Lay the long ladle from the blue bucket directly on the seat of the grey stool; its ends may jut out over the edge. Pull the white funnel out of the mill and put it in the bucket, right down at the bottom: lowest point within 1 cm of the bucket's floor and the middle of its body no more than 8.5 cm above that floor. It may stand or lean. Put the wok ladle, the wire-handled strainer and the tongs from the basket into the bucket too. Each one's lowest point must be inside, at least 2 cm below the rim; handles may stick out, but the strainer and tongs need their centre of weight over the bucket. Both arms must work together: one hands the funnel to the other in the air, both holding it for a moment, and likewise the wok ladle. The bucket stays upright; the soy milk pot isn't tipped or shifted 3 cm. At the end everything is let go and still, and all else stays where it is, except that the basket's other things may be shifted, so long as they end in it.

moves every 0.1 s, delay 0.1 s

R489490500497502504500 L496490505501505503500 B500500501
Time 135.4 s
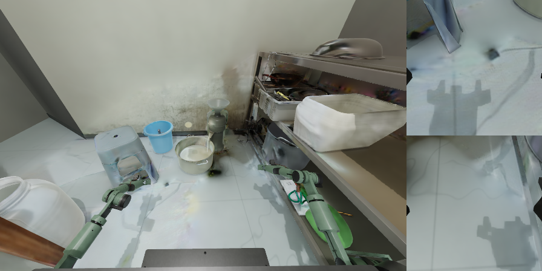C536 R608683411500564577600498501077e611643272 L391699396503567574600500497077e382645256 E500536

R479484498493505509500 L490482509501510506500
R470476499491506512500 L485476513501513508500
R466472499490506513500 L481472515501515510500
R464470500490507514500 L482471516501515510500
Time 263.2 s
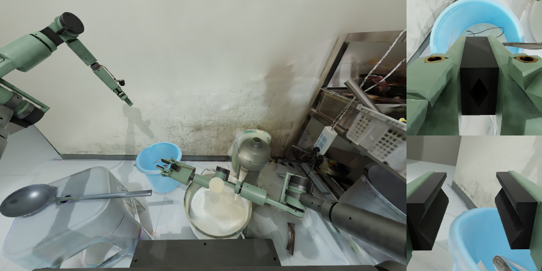C535 R441639380412499547546484587032e587629309 L400569423531592524559501419000e358524336 E500536

R557509524476515509500e532520477
R572515525472517510500e538522470
R584518522469518512500e542522465
R594520515467519513500e546519460
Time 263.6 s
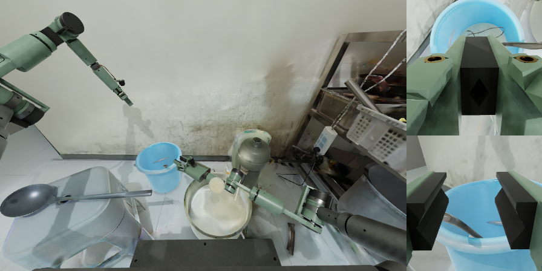C535 R470644391425509566565527571033e602637297 L400569423531592524559501419000e358524336 E500536

R600522504469519511500e548516456
R604522493470518510500e550512453
R600519482473515509500e549507453
R593516472476513507500e547502453
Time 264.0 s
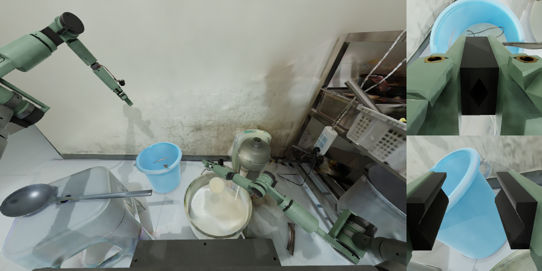C535 R513652389441531574572563531033e622642279 L400570423531592524559501419000e358524336 E500536

R583511465479512506500e543497456
R573507460482510504500e539494459
R560506459485507501500e534492465
R546503465488505500500e526492473
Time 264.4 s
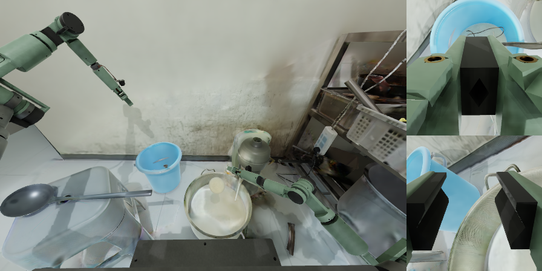C535 R544654373449548572569572501033e638641262 L400570423531592524559501419000e358524336 E500536

R534501473492504500500e519493480
R519501484496502500500e512496488
R506501494e504499497
R501501499
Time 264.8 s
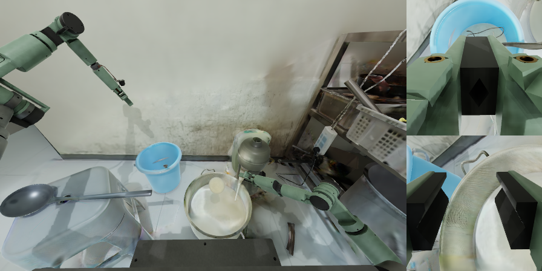C535 R553654365451553570569572494033e645638255 L400570423531592524559501419000e358524336 E500536

hold
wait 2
R521527496494503495500e500501493
R575591479481510482500e503499471
R634649439466517470500e505495449
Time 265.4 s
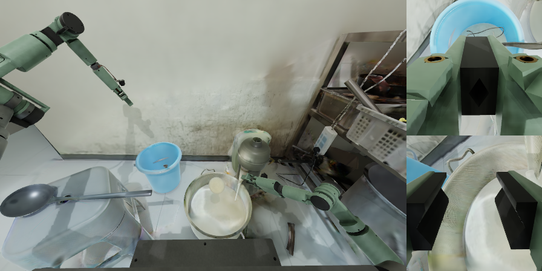C535 R567672362463567565577561480033e646638250 L399570423531592524559501419000e358524336 E500536

R589594450477511481500e503496466
R596586420473510480500e503493464
R573562439479507485500e502495475
R579556418476508485500e503492471
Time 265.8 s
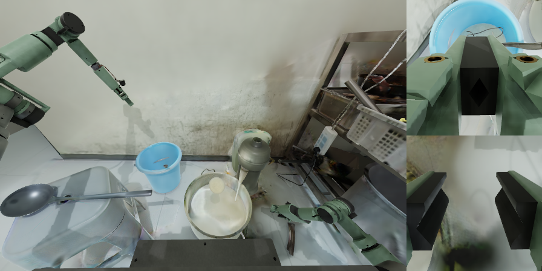C535 R610712333498594535584521450033e647635235 L400570424531592524559501419000e358524336 E500536

R576549414477507486500e502492471
R538523453488504493500e501495484
R506503492
hold
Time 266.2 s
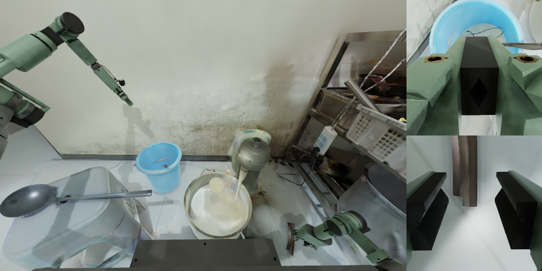C535 R629724312511598516582500443033e648633227 L400570423531592524559501419000e358524336 E500536

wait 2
R501506502500500500508
R501512504500500500508
R501514504500500500506
R501512504
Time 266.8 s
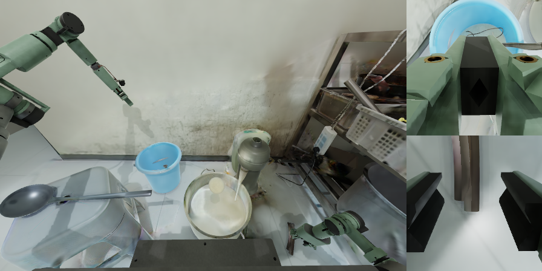C535 R629728313511598516582500442039e647634229 L400570423531592524559501419000e358524336 E500536

R501512505500500500509
R500513505500500501509
R500514504499500501507
R501513504
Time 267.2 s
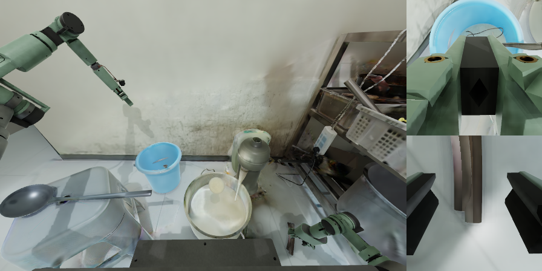C535 R630733315511598515582500442047e646635230 L400570423531592524559501419000e358524336 E500536

R500508504
R501509503500500500508
R501512503500500500508
R500511504500500500506
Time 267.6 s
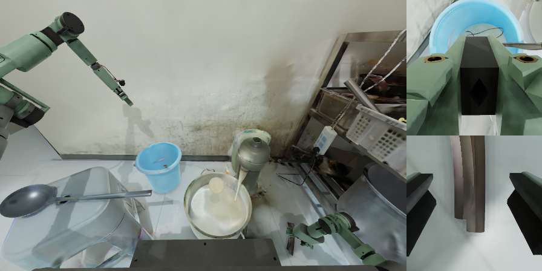C535 R630738317510598515582500442052e645636233 L400570423531592524559501419000e358524336 E500536

R500510504
R501509503
R501508502
R500508502
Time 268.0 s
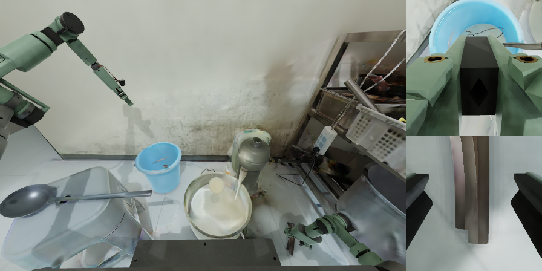C535 R630742318510598515582500442053e644637234 L400570423531592524559501419000e358524336 E500536

R500507501
R500506501
R501506501
R501506501
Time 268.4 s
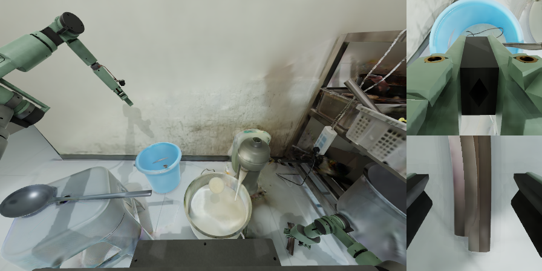C535 R631744318510598515582500442053e643638235 L400570423531592524559501419000e358524336 E500536

R500505501
R500503501
R500503500
R500503500
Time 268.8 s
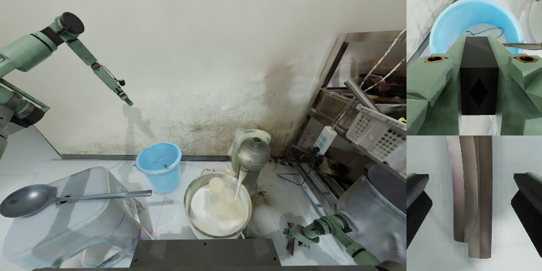C535 R631746319510598515582500442053e643638236 L400570423531592524559501419000e358524336 E500536

R500504501
R500504501
R500504500
R500504500
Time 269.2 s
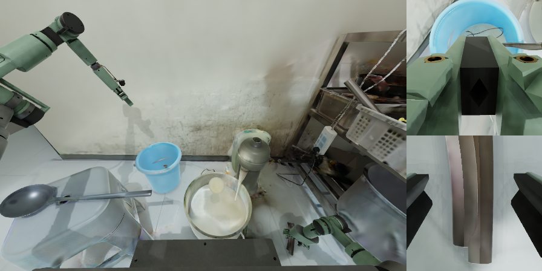C535 R631747319510598515582500442053e642638236 L400570423531592524559501419000e358524336 E500536

R500504501
R500504501
R500504501
R500505501
